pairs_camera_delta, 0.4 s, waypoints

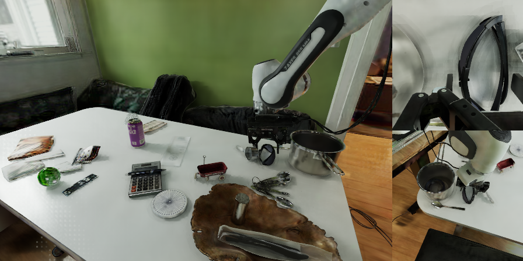R 286 85 764, 16 92 36, -92 1 39, 74. Camera 434, -2 -90 -43

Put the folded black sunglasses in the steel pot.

position x=+1 y=+5 z=+7 rotation rx=+0.7 ry=+0.5 rz=-0.2 grip=+1
